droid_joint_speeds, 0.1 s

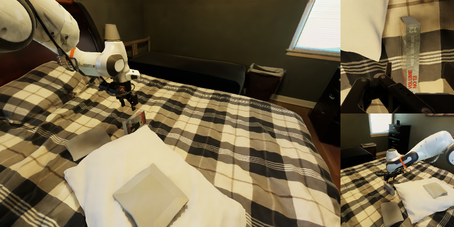R joints 14 52 -2 -77 -2 133 17, 743 153 147, 7 -3 -100, 6 100 -3, 76. Camera 176 -396 605, 75 38 -54, 47 -88 4

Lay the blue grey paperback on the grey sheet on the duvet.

[-0.04, 0.05, 0.02, 0.09, 0.02, -0.05, -0.06, 0.15]
